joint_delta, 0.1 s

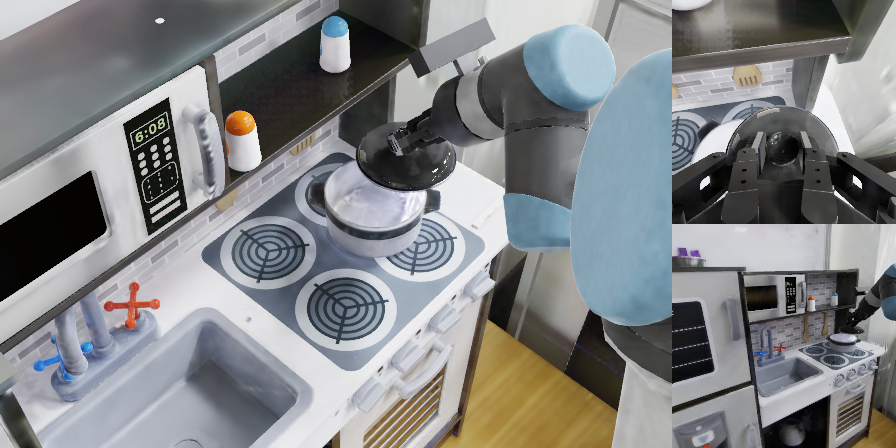R joints -231 -66 111 -170 -66 -30, 596 -366 126, 65 -15 -74, -23 -97 -1, 29. Camera 197 260 782, 43 -52 -74, -77 -63 0

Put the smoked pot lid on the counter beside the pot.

R425542444545541431472
